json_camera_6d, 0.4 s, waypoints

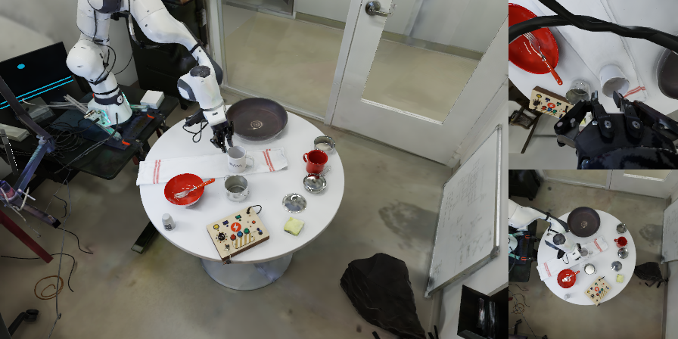R -108 -89 1277, 22 73 65, 49 -66 57, 39. Camera 1061, 0 -65 -76
{"arm": {"position": [-0.108, -0.089, 1.277], "rotation": [-0.842, -0.194, 0.503, 0.492, -0.660, 0.568], "gripper": 0.039}}

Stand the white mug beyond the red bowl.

{"arm": {"position": [-0.093, -0.037, 1.322], "rotation": [-0.845, -0.186, 0.501, 0.483, -0.668, 0.567], "gripper": 0.040}}
